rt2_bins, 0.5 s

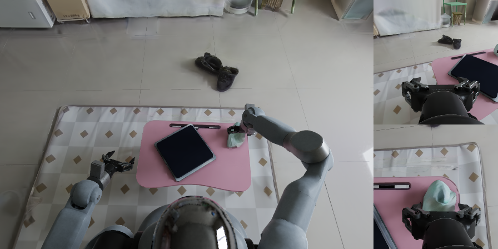R 631 -233 18, 20 8 -98, 0 -100 -8, 101. L 418 327 177, 78 -21 -59, -26 -96 0, 102. Camera -19 8 1241, 50 3 -87, 5 -100 -1

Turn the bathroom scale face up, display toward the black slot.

0 120 124 179 128 128 128 0 128 128 128 128 128 128 0
